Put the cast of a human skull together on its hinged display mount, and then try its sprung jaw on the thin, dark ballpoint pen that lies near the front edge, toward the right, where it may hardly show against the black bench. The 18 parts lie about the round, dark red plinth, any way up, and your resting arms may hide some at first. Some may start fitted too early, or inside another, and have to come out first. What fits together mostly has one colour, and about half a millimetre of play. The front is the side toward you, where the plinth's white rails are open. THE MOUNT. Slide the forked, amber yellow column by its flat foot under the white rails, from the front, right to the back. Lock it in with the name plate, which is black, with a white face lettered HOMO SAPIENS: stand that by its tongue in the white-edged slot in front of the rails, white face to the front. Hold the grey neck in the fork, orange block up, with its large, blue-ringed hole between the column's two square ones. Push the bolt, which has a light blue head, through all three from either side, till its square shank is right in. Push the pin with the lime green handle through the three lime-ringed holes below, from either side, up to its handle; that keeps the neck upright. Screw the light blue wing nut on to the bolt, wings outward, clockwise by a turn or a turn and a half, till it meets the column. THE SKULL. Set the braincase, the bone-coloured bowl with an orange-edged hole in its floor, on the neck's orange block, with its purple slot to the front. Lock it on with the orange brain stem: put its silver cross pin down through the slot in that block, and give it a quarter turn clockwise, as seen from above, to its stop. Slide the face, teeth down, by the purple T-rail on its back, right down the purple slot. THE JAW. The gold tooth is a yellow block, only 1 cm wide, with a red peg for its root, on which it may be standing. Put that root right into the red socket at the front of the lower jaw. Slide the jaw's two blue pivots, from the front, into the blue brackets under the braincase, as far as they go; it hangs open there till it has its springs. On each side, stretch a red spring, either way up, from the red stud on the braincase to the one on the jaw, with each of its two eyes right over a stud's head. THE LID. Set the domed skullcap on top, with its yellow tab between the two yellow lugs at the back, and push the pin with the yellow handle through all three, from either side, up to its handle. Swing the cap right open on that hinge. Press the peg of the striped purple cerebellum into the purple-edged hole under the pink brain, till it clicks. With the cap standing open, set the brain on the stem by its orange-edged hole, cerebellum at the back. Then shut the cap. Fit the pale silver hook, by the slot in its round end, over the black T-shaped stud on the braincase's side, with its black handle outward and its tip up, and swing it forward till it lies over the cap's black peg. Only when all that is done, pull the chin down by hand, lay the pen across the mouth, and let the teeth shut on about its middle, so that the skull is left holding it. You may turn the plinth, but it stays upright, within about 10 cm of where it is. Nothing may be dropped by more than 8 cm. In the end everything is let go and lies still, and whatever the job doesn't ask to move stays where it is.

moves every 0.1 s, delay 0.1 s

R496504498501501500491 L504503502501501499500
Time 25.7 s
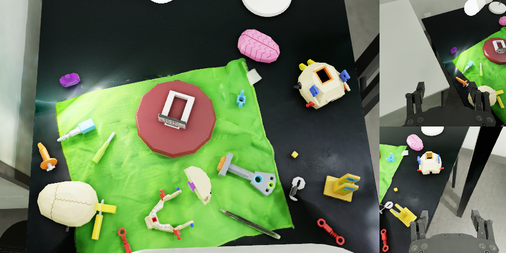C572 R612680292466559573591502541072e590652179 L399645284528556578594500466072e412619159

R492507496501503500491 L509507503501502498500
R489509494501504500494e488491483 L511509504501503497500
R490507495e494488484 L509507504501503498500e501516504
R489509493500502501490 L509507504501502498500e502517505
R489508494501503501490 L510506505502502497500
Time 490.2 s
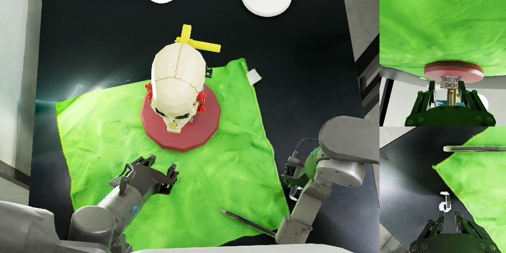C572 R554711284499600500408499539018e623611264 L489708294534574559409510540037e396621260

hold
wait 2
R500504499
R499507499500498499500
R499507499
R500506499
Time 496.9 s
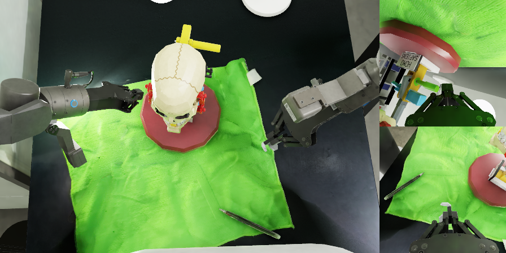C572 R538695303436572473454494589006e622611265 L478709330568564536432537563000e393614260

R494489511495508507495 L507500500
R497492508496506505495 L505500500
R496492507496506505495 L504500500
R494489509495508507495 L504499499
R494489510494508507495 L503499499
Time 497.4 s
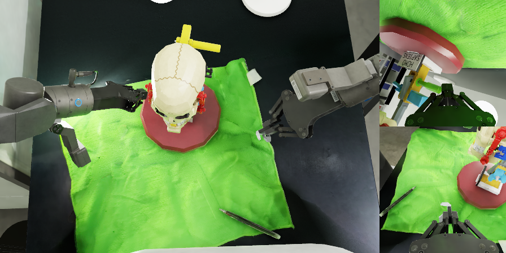C572 R535691307426563475466497594006e623612265 L480709331568564535432538562000e394615260

R497493508496505505495 L502500499
R495493507496505505495 L502500500
R493490508494507507495 L503500500
R492489510493508507495 L503499500
R496493506496505504495 L503499499
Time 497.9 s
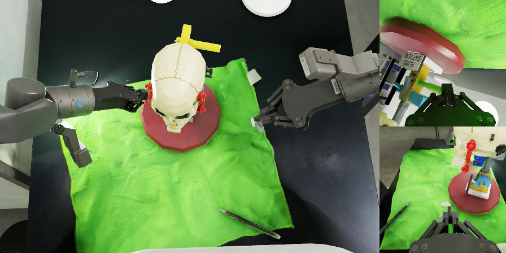C572 R532686311416550480480504598006e622615264 L481709331568564535432538562000e394615261

R495493506496505505495 L504499499
R493490509495507507495 L504499499
R493489510494508507495 L505499499
R495492506496505505495 L505499499
R496493506496505505495 L505499499
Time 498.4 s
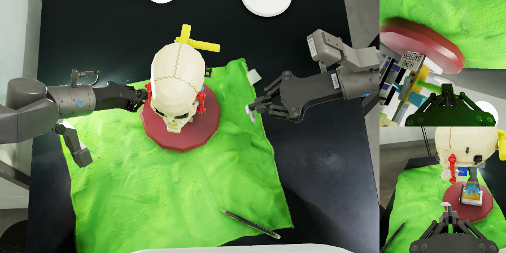C572 R530682315410540486489511599006e622616264 L481709331568565536431538562000e394615261

R494490509494507507495 L504499499
R492489510494508507495 L504499499
R495493507496505505495 L503499499
R495492506496505505495 L503499499
R494490508495507507495 L503499499
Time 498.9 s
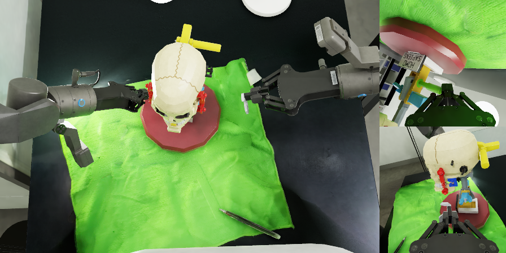C572 R527678319404529494499520598006e622619263 L481709331568564535431538562000e395615261

R493488509494507507495 L503499499
R495492505496505505495 L502499499
R494491506496505506495 L502499499
R494489507495505507495 L502499499
R494489508495505506495
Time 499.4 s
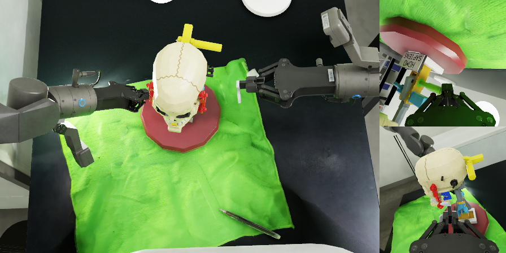C572 R524674323402518502507529595006e622621262 L482709331568564535431538562000e395615261

R495491508496505506495
R494491506496505506495
R494492505496504505495
R495492505496503505495
R496493505496503505495
